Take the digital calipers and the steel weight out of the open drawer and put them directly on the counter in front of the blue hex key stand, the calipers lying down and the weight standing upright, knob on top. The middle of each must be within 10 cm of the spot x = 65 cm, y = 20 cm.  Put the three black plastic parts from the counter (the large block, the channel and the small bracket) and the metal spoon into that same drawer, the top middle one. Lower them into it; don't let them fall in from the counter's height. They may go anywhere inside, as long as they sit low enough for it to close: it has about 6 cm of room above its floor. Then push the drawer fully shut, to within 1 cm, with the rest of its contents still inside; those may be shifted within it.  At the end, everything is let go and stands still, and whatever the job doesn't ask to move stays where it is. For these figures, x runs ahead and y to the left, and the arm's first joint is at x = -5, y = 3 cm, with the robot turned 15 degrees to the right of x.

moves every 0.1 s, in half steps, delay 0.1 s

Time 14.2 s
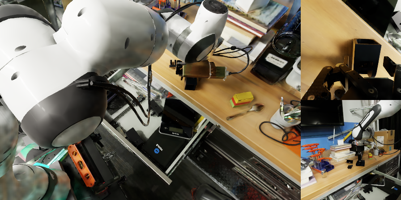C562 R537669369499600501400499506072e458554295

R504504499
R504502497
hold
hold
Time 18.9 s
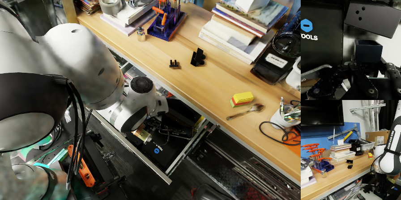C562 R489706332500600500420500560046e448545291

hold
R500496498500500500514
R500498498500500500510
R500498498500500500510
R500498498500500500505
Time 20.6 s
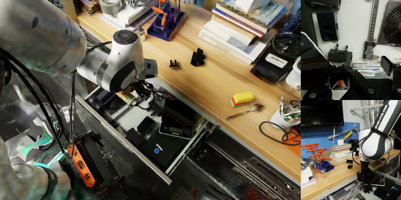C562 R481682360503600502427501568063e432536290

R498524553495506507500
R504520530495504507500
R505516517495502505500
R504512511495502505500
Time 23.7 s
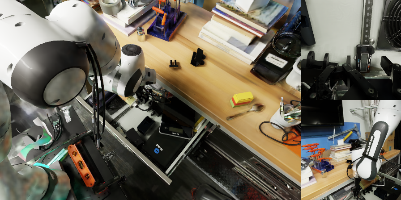C562 R479710367499600498429500570063e448553307

R508516511
R508514509
R508514509
R505514507
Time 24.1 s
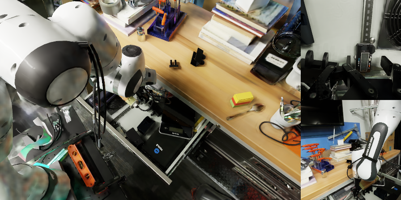C562 R479711368499600499429500570063e448554308

R503510506
R501506504
hold
hold
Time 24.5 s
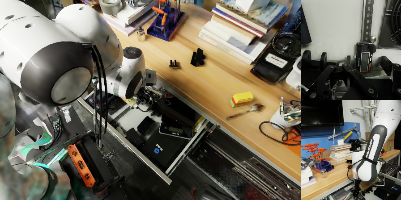C562 R480713369500600500429500571063e449555309

hold
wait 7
R500498498500500500460
R500498498500500500460
R500498498500500500460
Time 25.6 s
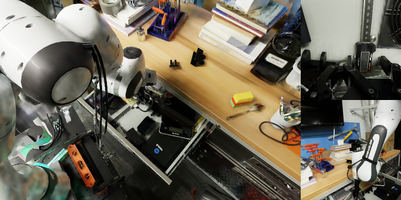C562 R480713369500600501429500571056e449556309

R500498498498500500460
R500498498498500500460
R500498498498500500460
R500488498498506500460
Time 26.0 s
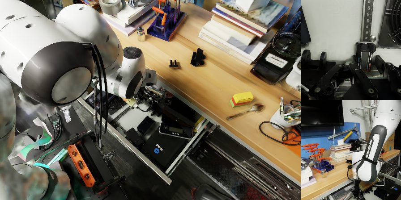C562 R480713369500600501429500571042e449555309

R498480498498514500490
R498444498498512500490
R498410498498508500490
R498360498498506500490
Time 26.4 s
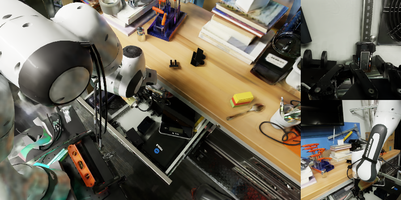C562 R481710369501600501432500573042e448554308

R491324498498506502490
R494304501499512504490
R497298505499518504490
R501310524499524504490
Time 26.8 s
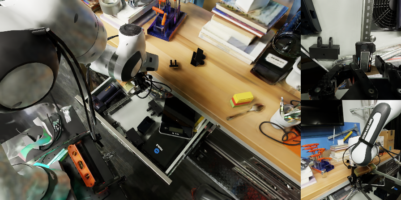C562 R483687373502600500437501578042e439543300

R505326546501530504490
R505374570501552506490
R506418584501572508490
R506464605501586508490
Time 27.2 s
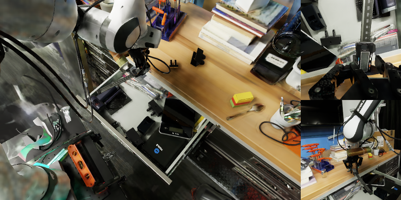C562 R485662379504600500453502588042e429536293

R509490621502592510490
R515506634502594510490
R524512638500596508490
R526518623500592508490
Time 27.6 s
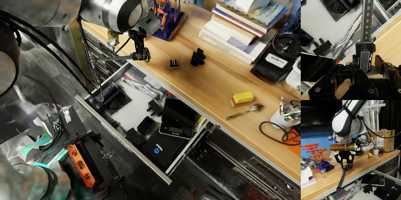C562 R486657394503600501498499600042e432539299

R525522609497590507490
R524546593497566507490
R522566583497542505490
R520580561497522505490
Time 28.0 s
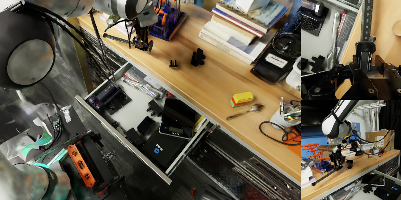C562 R488660408502600501539498592042e436547309

R516586542497510505490
R513570528
R512552522
R510528520
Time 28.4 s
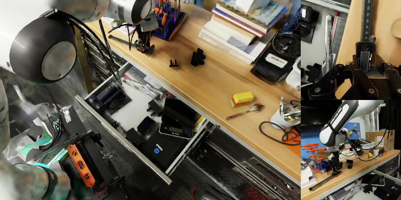C562 R490671412500600498545501589042e440555316

R508514521
R506506519
R503504518
R503506516
